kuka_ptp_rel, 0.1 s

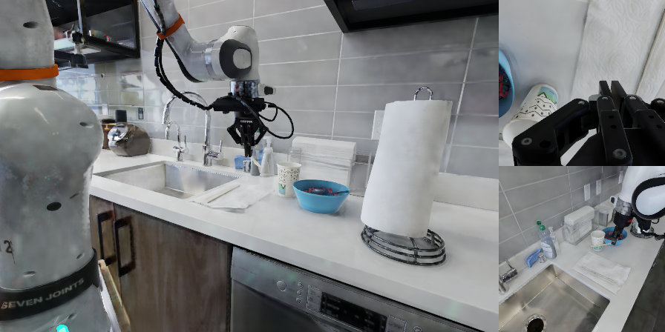R joints 13 -9 5 -135 3 137 -16, 502 162 336, 17 6 -98, -51 86 -3, 8. Camera 19 -429 460, 62 75 -21, 78 -63 3

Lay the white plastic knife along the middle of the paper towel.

PTP_REL {A1 0.23, A2 -0.04, A3 0.35, A4 -1.96, A5 0.31, A6 2.93, A7 0.75}
GRIP(0.0)
